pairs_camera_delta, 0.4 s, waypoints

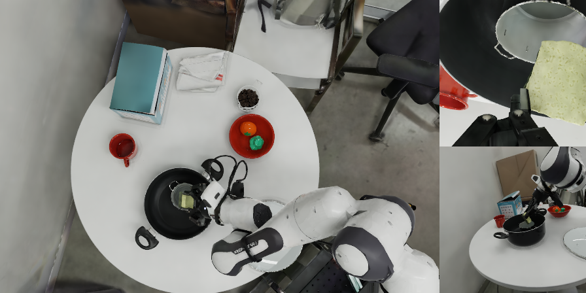R -111 178 1319, -66 -2 75, -4 100 -1, 46. Camera 1471, 0 -16 -99

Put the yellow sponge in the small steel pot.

position x=-7 y=-14 z=+11 rotation rx=+1.2 ry=-0.7 rz=+0.1 grip=-38
